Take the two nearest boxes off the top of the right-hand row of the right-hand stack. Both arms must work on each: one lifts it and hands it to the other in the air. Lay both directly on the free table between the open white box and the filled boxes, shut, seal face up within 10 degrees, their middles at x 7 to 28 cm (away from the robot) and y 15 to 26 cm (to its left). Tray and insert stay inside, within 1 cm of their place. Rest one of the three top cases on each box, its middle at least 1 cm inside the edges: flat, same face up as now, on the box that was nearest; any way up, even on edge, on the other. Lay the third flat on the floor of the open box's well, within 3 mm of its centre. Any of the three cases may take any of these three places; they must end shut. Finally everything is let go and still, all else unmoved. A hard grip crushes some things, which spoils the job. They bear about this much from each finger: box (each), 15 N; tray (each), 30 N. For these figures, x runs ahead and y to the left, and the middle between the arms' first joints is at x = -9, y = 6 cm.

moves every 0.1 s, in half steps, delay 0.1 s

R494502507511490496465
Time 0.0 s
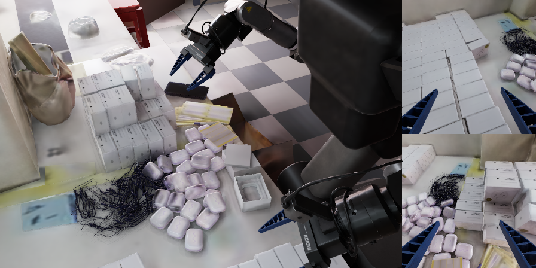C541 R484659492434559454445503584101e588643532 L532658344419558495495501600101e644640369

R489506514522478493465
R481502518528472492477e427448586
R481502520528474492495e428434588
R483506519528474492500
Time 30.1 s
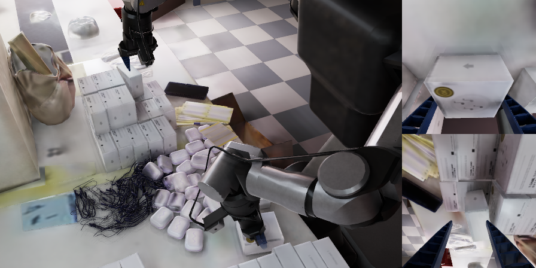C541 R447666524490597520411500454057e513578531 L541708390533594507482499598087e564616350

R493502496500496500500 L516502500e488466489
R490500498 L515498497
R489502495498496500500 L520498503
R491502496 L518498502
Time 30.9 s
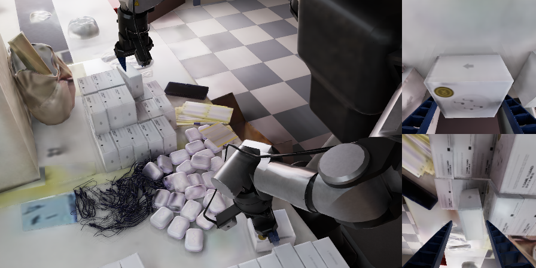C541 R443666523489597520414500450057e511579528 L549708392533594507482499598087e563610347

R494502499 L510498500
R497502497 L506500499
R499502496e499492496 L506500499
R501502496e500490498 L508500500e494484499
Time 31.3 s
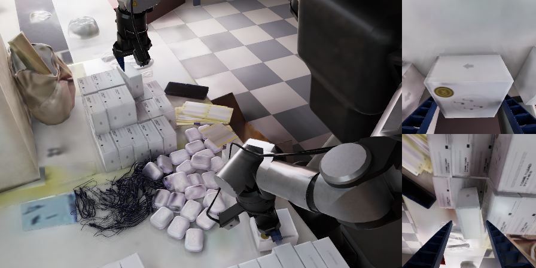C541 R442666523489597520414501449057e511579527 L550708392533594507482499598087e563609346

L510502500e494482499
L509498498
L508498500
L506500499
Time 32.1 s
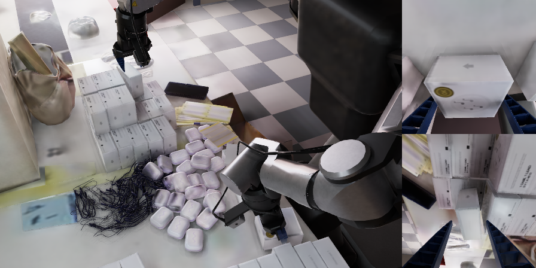C541 R442666523489597520414500449057e511578526 L553708393533594507482499598087e563607346

L503506497
L500504498
hold
hold
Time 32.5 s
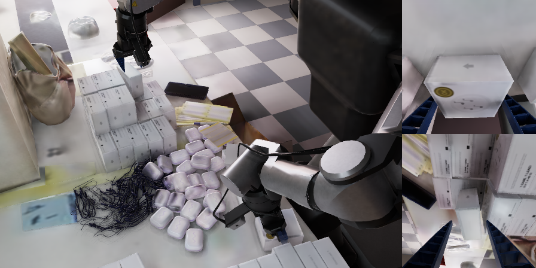C541 R442666523489597520414501449057e511578526 L553709393533594507482499598087e563608346

hold
L502502500500500500514
L502500500500500500509
hold
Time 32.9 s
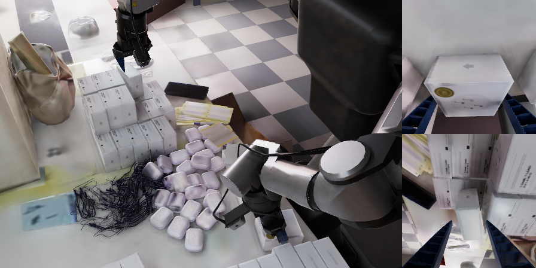C541 R442666523489597520414501449057e511578526 L553709393533594507482499598094e563608346

hold
L500470500
L500440500
L492414498500500502504
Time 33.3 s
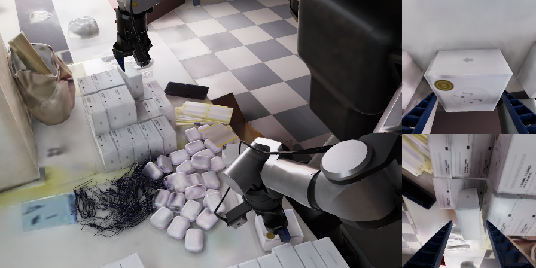C541 R442666523489597520414500449057e511578526 L554706393534594507482499598097e564606345

L492404498
L492438498
L492478498e497476497
Le496486501
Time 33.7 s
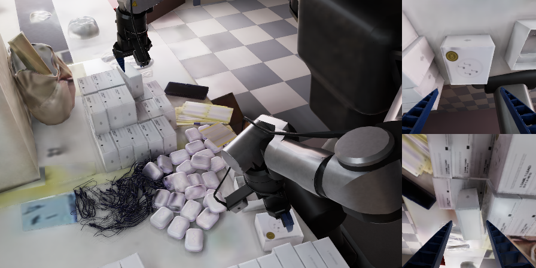C541 R442666523489597520414500449057e511578526 L554692393533594507482499598100e564597342

hold
hold
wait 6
R501512504498488500500
R502524509498476501500
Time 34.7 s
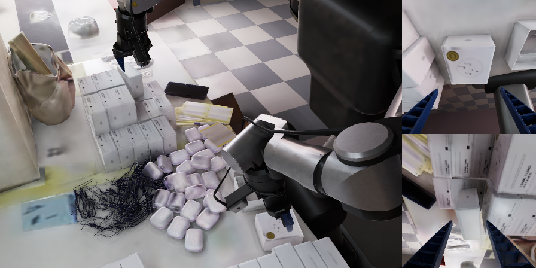C541 R441666523488597519416500446057e511579527 L553692393533594507482499598100e563596342

R506522512500482500500
R504520507500494498500 Le493482504
R501524502 Le491478504
R503530503
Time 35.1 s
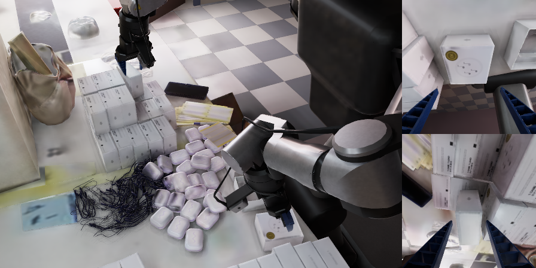C541 R442670524486597517420500439057e512580529 L553692393533594507482499598100e563595342

R503532505
R505522505
R505522505
R503526505 Le490478506
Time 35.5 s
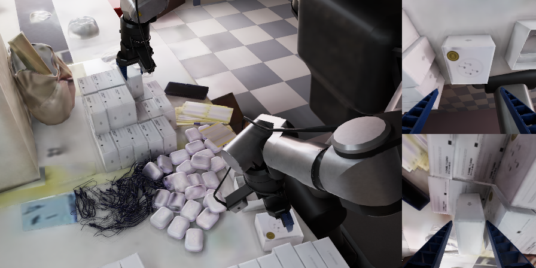C541 R442675524486598517420499439057e511582528 L553692393533594506482500598100e562594342

R505522505 Le488476507
R503512505500500500495
R501504502500500500495
R503502503500500500492
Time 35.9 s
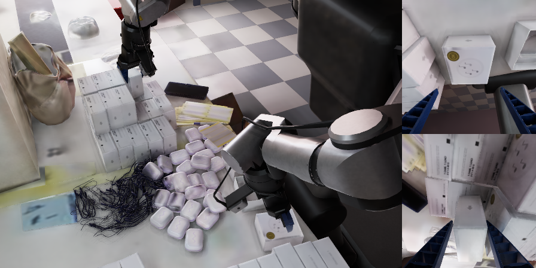C541 R442678525486598517420499439054e511583528 L553691393533594506482500598100e561591343

R503502503500500500492
R501500502502500500492
R501500502502500499492
R501500502500500498493
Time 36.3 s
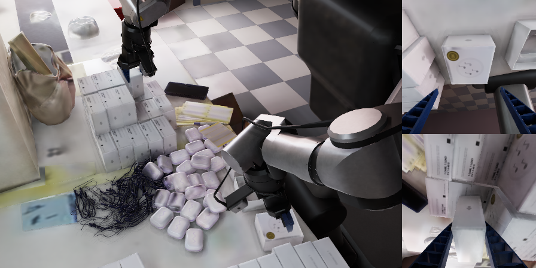C541 R442678525486597518421500439045e511583528 L553692393533594507482500598100e561591343

R500500500500500500495
R500500500500500500495
R505468503500500500506 L480480506507508512500
R509436506 L459458509513516526500
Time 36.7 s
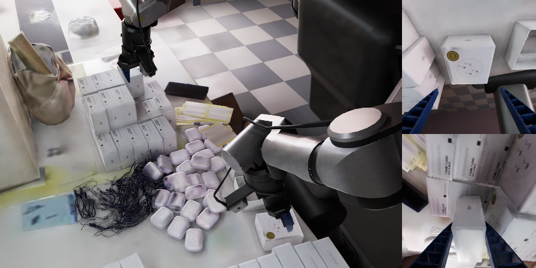C541 R443677525487598518421500439045e511582528 L553691393532594507483498599100e562590343

R510416502498502501500 L445446508513516532500
R511416496494504501500 L447446508511516531500
R524422483486510499500 L447448508513514534500
R533430471482514498500 L447446508515512534500
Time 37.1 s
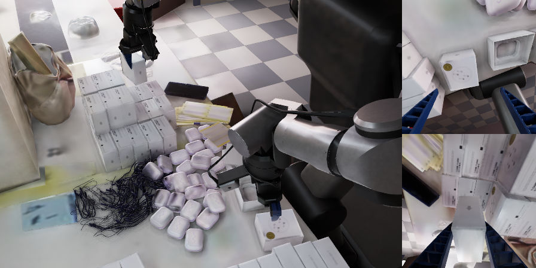C541 R447661525489598514418499443045e516574535 L542680396510598515499485599100e568582338

R541434466478516497500 L449448507515508534500
R541436464476516497500 L451448509515504534500
R541436466479516495500 L453450508515498534500
R541436464479516495500 L455452506517496535500
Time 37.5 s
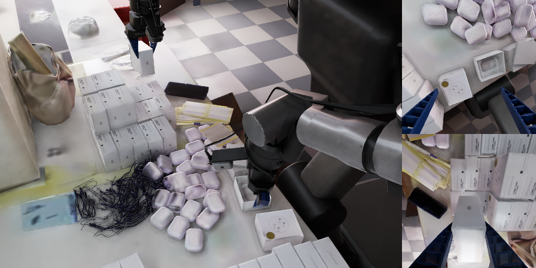C541 R456651519493600501412494453045e521569540 L532671398490596524507476597100e576577333

R541436464478516497500 L460456505517494533500
R541436466478518497500 L462458505517494533500
R541436464476518497500 L462458505517492533500
R541436466476516497500 L462460504517492531500
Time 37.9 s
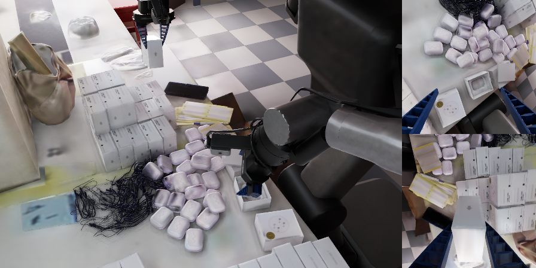C541 R465639512496599486406491466045e527565545 L523661400465587535510467594100e586575329

R525460481488508497500 L479478501510496519500e531514489
R506484493 L497496497e514514495
hold
hold
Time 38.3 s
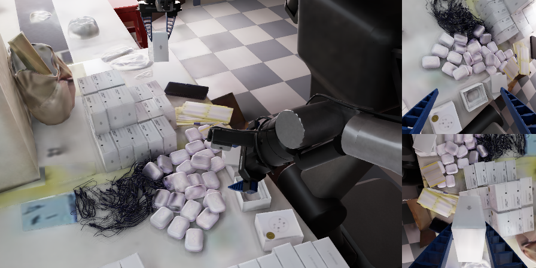C541 R469632509497598479405491472045e531564548 L519657401455580539512462592100e591576328

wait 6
R499502498e500500500
R494510490501502502500e495504497
R489522477503506503500e486506491
R486532462506506501500e477512484
R482542446505508503500e468518478
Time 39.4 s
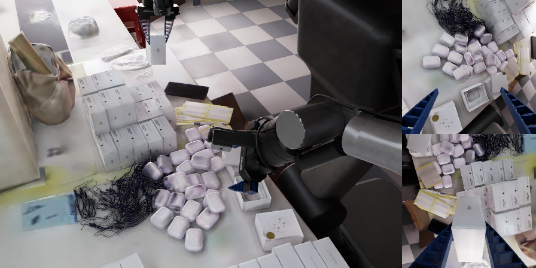C541 R467634505494598482404490475045e529565547 L520657400455580539512462592100e592576328

R481550430503508505500e465524475
R489558415499508504500e464532471
R493564398495510505500e462540471
R501568383488510506500e462548469
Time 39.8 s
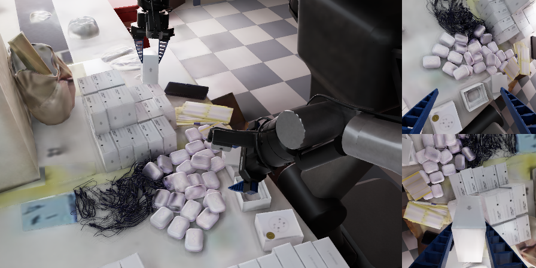C541 R462644491489598483403486483045e522570541 L520657400455580539512462592100e592576328

R512566369483510504500e465556467
R524562362477512501500e468564468
R536556352472512498500e473570467
R545546350464514494500e481574469
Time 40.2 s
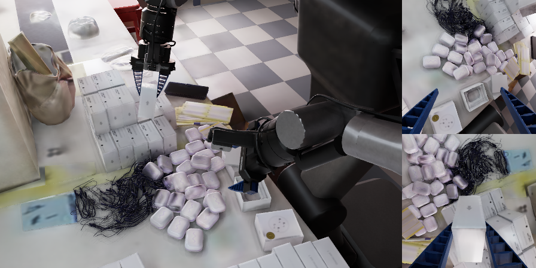C541 R464656464483595472402481495045e515581535 L520657400455580539512462592100e592576328

R553532352461516493500e488576473
R557518361460518489500e495576476
R559504368458516486500e501576478
R554492383459516484500e506570481
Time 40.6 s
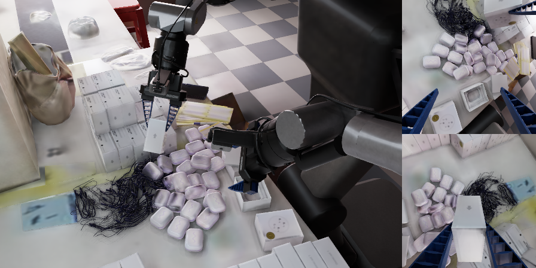C541 R473660435482584449402487513045e513595529 L520657400455580539512462592100e592576328

R550482401461514483500e510564484
R541478419465514484500e513554489
R533478438470512487500e512544491
R526482457479508491500e510532494
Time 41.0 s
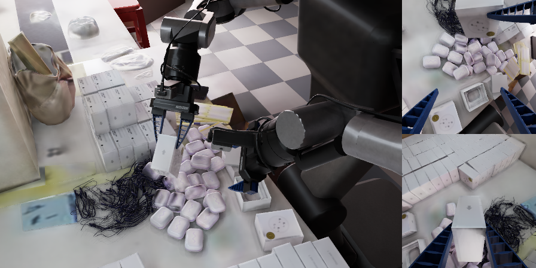C541 R482656414484569429404505526045e514608526 L520657400455580539512462592100e592576328

R516488475487506493500e507520496
R509494488495502497500e502510499
R503498497
hold
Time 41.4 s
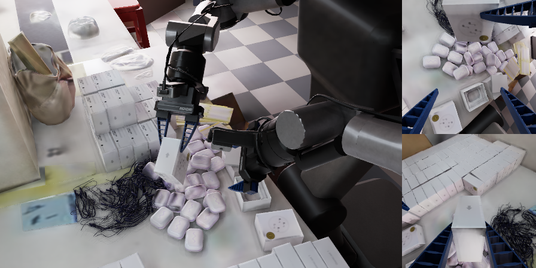C541 R484654411484566426405509529045e515611525 L520657400455580539512462592100e591576328

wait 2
L499500504e496502501
L498504516500506502500e490514500
L496508536503514505500e482532500
L494512554506520508500e477550501
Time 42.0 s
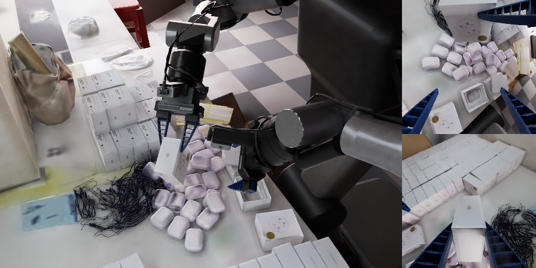C541 R484654411484566426405509529045e515611525 L519657402455580540515463592100e591579328

L489512565509520512500e477566503
L486508577513520515500e480582508
L481502580516518518500e487596511
L474494576520514521500e498606516
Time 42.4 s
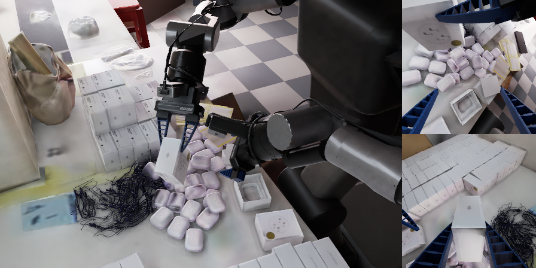C541 R484654411484566426405509528045e515611525 L516659416454572552532459586100e587592329

L466488566522508521500e513614524
L458482548523498524500e526618531
L451480526521490523500e542616539
L447484498520482521500e553610545
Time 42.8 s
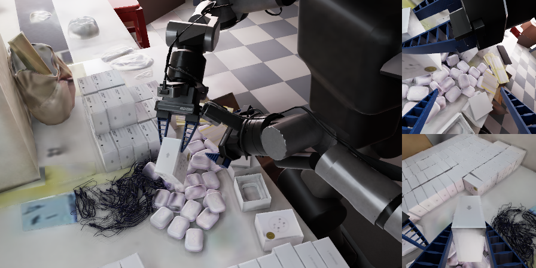C541 R484654411484566426405509528045e515611525 L509656427445556562543455578100e590614334

L446492469516474518500e564598552
L451504445513470515500e569586555
L461512431509468512500e569572555
L471520423506468508500e564556552
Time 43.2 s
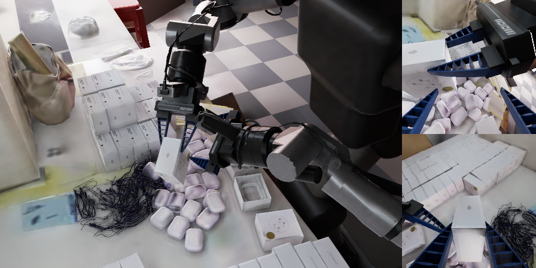C541 R484654411484566426405509528045e515611525 L498655420428541556536454581100e602633344

L482524428503472503500e553542545
L491522442502478500500e541528536
L496516464500488500500e524516522
L499508485e510508511
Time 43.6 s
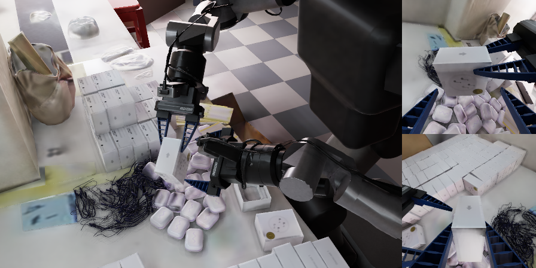C541 R484654411484566426405509528045e515611525 L495659406418539542522453586100e612641352

hold
hold
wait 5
L491502504
L484506507
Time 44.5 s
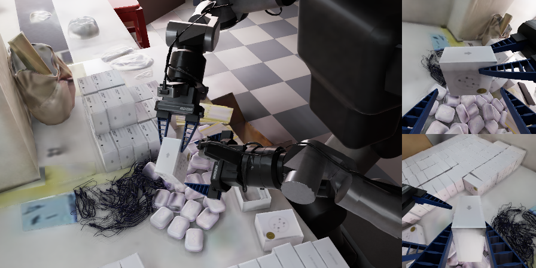C541 R484654411484566426405509528045e515611525 L494660406418539542521453586100e612642353

L481504510501500502500
L481504510
L484502509
L488498506
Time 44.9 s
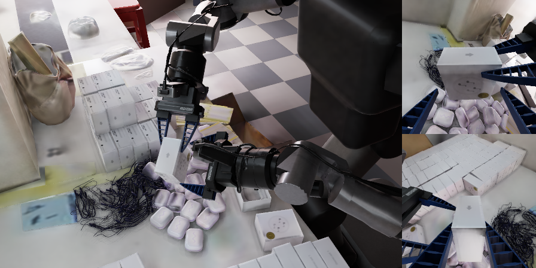C541 R484654411484566426405509528045e515611525 L491661407418538542521452585100e610643355

L490500506
L488502506
L488502507
L488500506
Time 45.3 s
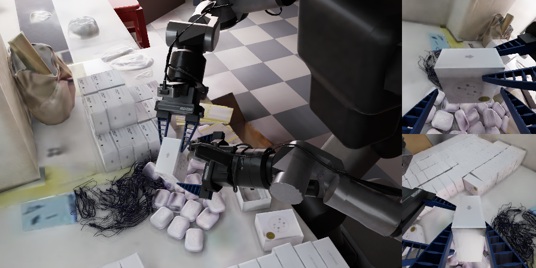C541 R484654411484566426405509528045e515611525 L490662408418538542521452585100e608644356

L490500506
L488500506
L490498506
L493498504
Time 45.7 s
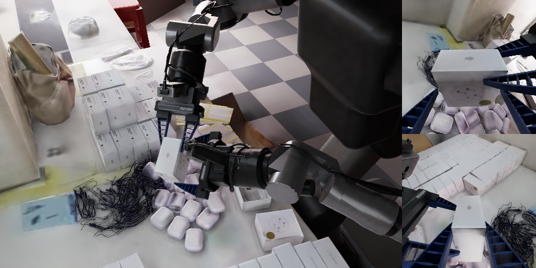C541 R484654411484566426405509528045e515611525 L488663409418538542521452585100e606644356

L493500504
L490502506
L488500506
L488500506
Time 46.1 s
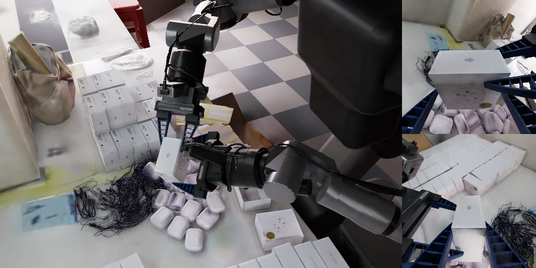C541 R484654411484566426405509528045e515611525 L486663410418538542521452585100e605645357

L490500506
L490498506
L493498504500498502495
L496496501500498502495
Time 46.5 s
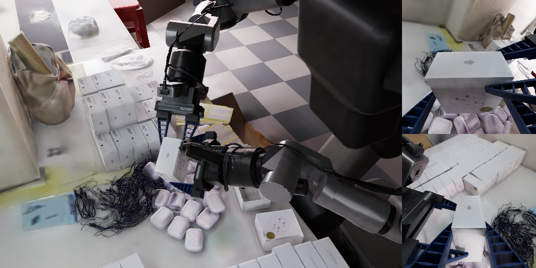C541 R484654411484566426405509528045e515611525 L485664410417538542521452585099e604645358

L500500502500500500492
L500500500500500500492
L500498500500500500492
L500498500500500500492
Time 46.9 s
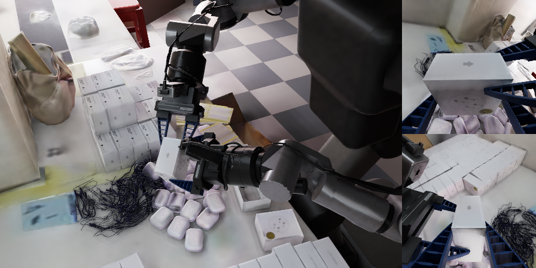C541 R484654411484566426405509528045e515611525 L485664411417538541521452585089e603645359

L500498500500500500492
L500498500500500502495
L500498500500500502495
L500500502500502500506
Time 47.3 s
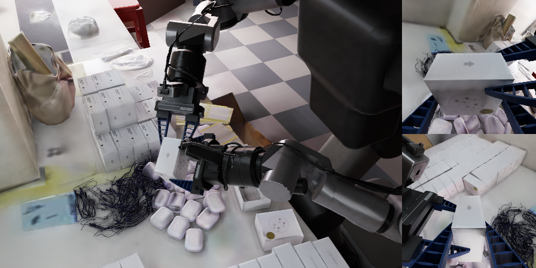C541 R484654411484566426405509528045e515611525 L485664410417538541521452585087e603645359

L500500502
hold
hold
hold
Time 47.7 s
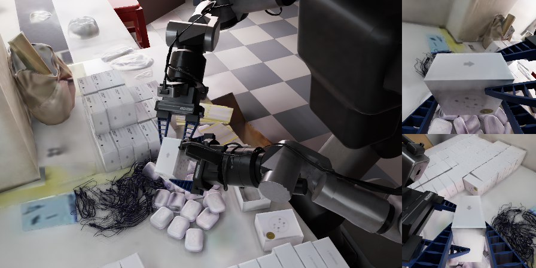C541 R484654411484566426405509528045e515611525 L485664410417538542521452585088e603645358

R500502500500500500521
R500502500500500500521
R500502500500500500514
hold
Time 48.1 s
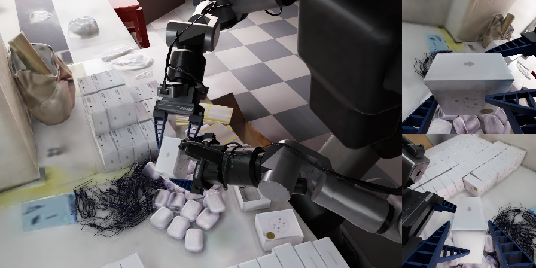C541 R484654411484565426405509528065e515611525 L485664411417538542522453585088e603645358

hold
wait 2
R505482522
R509464541
R509452551
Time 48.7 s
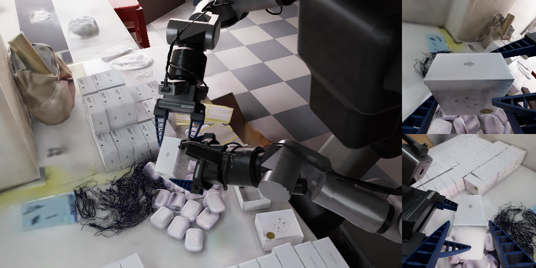C541 R485652413484565426404509528066e516609527 L485664411417538542522453585088e603645358

R509454551
R505474532
R499492512
hold
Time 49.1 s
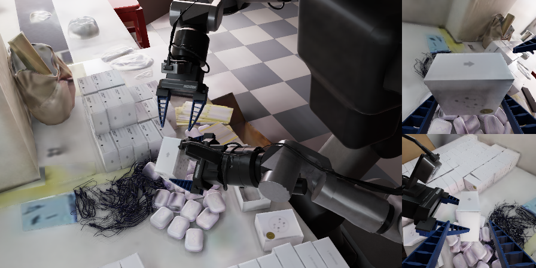C541 R486645421484565426405509528066e518604534 L485664411417538542522453585088e604645358

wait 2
L505506495498498501500e511504505
L519524480493494503500e532508512
L539550464487490501500e561512520
L561570451482488500500e585512530
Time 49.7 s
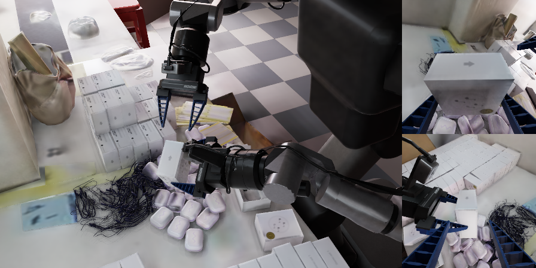C541 R486645421484565426405509528066e518604535 L487666408416538538520456588088e608646360

L580582441478484499500e604508539
L595586434472482496500e615498545
L610586435469484493500e617488552
L615576438467488492500e614476555
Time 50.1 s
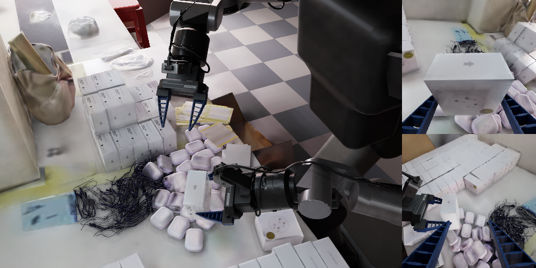C541 R486645421484566426405509528066e518604535 L502682395413544521511474596088e628646367

L615566447469490491500e604468555
L603550456474490490500e587466549
L583536468478492491500e565470540
L552520481487496495500e539480526
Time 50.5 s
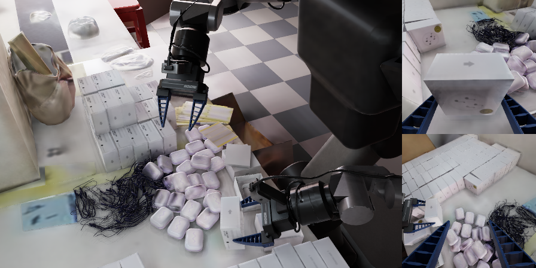C541 R486645421484566426405509528066e518604535 L525694384415552504503497600088e647641376

L522508495e516490512
L506502499
hold
hold
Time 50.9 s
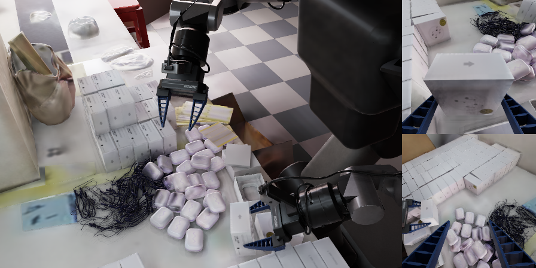C541 R486645421484566426405509528066e518604535 L528695383415553502502499600087e650639378

hold
hold
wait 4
L498512501499498494500
L496524501499494487500
